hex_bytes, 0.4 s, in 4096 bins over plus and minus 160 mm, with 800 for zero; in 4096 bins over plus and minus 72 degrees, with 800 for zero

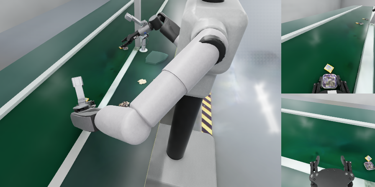R -120 523 1082, -82 57 2, 2 -1 100, 70. L -299 664 648, -28 56 78, 94 -1 35, 49. Camera 663, 0 67 74, 100 0 0

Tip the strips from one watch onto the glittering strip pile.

80080080080080080000081B8037FA7FC807803699
